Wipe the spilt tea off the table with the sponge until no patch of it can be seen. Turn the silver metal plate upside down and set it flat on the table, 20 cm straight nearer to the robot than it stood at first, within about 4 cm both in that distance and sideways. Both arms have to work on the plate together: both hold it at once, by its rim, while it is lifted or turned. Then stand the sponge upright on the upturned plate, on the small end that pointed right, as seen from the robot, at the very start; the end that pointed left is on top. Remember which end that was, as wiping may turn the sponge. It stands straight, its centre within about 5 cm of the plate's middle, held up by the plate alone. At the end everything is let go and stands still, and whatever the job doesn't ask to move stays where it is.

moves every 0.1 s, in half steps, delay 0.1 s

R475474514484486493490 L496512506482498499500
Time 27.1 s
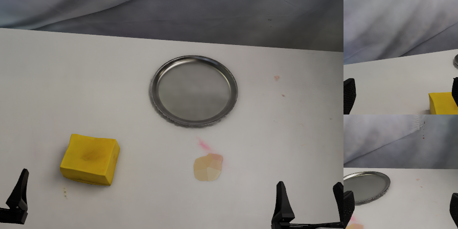C558 R565630298502511599600504497100 L417628301512505599598514488100

R452450529467472486490 L495524512466496498500
R427436547457460481485 L495530518452494497500
R415438557454456477490 L495530520448494495500
R404460568454452473485 L499530520447496491500
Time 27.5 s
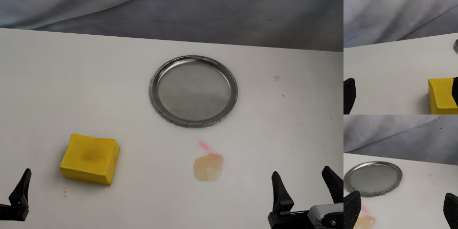C558 R555621305486531594599497515081 L417633304509527596598512487100

R396474573456450471490 L503530520447496489500
R384494573460446470486 L507530520449498485495
R374504570462444472490 L511528521449500481495
R364522565466442474485 L515528523450504477500
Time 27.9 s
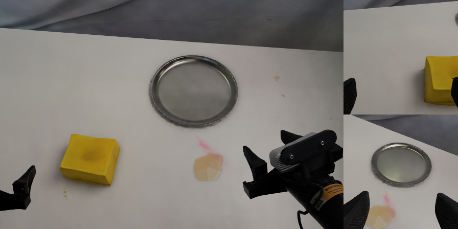C558 R536619317468555577589490544063 L417638307509554584599502487096

R358534561468440474490 L522526527452508475500
R351552551472438476485 L526522530454510473500
R346564542475438478489 L526520534454508471500
R345578528477438481490 L526520538458508467500
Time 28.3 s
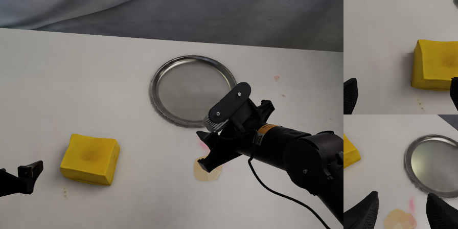C558 R511628327456573552568489573044 L419643312521573566598485485096

R345582518479438483495 L527518540460508464500
R350594503481438487500 L525516547465510460500
R353600493481438489500 L523514551467510456500
R360608479483440491500 L520512559473508452500
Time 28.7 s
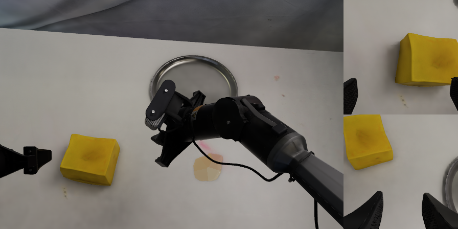C558 R485644329449582527539494592040 L422647319538580547592464488096

R364610470486440493500 L518512563475508449500
R410576474490460497500 L515504545486506463500
R453538483494478500500 L512498525495504478500
R483508491498492500500 L509492509499502490500
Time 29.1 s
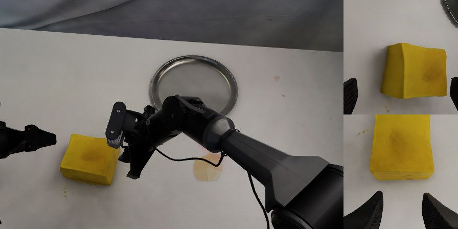C558 R468659324447585508515500599040 L423650327554575538583445491096

R494498498 L506492504
R496500498 L504492504
L504494504
L504494504
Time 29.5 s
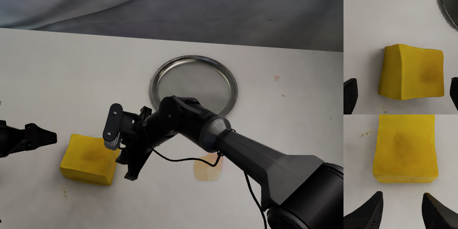C558 R468658324447584508515500599040 L423650327555575538582444490096

L502498504
L502498502
hold
hold
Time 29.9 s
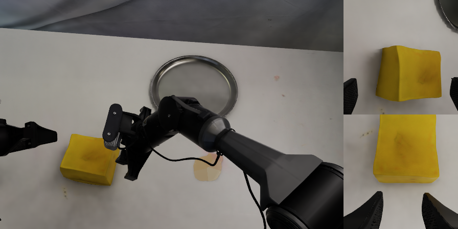C558 R467658324447584507514500599040 L424649328556574538582443490096

hold
R476516507500500498489
R451532513500500494489
R455532511500500494494
R452538509498502494490
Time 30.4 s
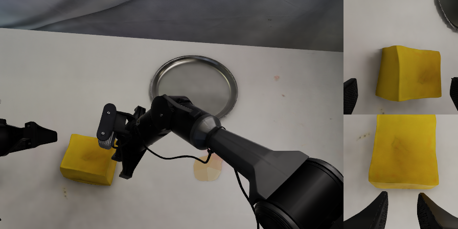C558 R462662326448585507513500599030 L424649328556574538582443490096

R451542513500502494490
R461544512500502494494
R476542505
R492540504
